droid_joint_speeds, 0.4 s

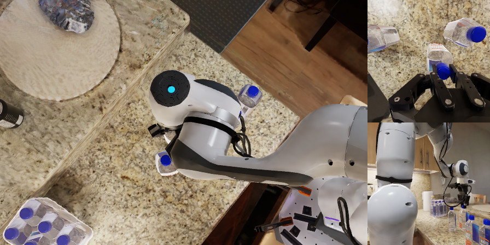R joints -16 3 27 -120 0 124 40, 548 105 197, 0 0 -100, 45 89 0, 29. Camera 425 246 1150, 11 -17 -98, -85 -53 0

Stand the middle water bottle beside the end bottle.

[-0.06, -0.32, -0.05, -0.36, 0.20, 0.05, -0.64, 1.00]
